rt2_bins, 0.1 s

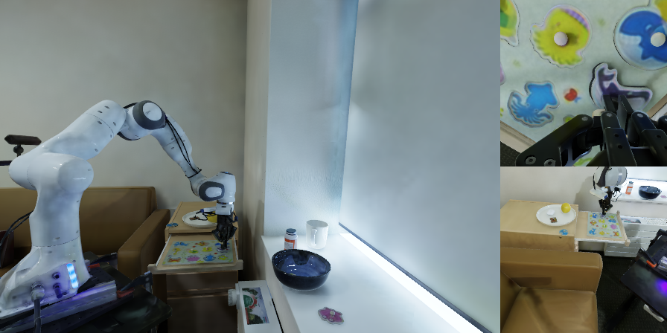R 593 -87 -12, -7 1 -100, 98 -20 -7, 11. Camera -204 -851 506, 79 60 -13, 61 -79 0

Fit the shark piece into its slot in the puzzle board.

0 128 128 128 128 128 128 255
